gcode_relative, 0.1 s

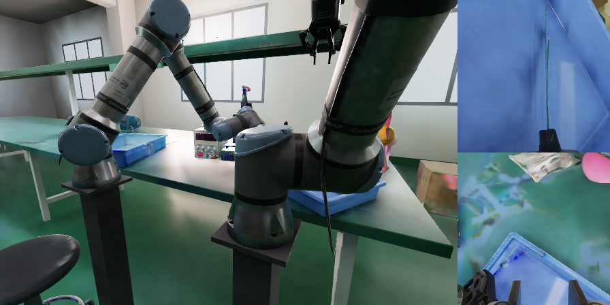R 370 -362 417, 47 1 -88, 0 -100 -1, 40. L 293 -314 45, -32 -72 -61, -73 -23 65, 2. Camera -422 -451 302, 85 46 -25, 47 -88 0

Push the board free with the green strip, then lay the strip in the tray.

T1 G91 G1 X0.0 Y0.0 Z0.0 A0.0 B0.0 C0.0 S39.9
T2 G91 G1 X0.0 Y0.0 Z0.0 A0.0 B0.0 C0.0 S0.2
